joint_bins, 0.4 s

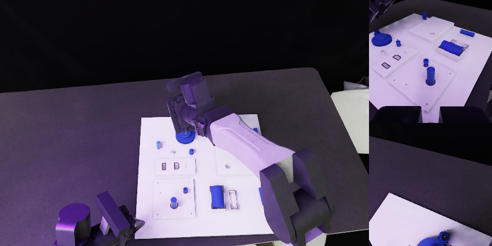R joints 21 122 95 -13 1 2, 525 -46 80, 71 26 -65, 33 -94 -2, 50. L joints -13 65 17 14 40 23, 244 95 53, 47 -77 -43, -85 -53 1, 0. Camera 14 7 814, 57 -6 -82, -11 -99 0

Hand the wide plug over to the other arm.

127 112 98 164 128 128 171 111 124 159 88 92 103 0
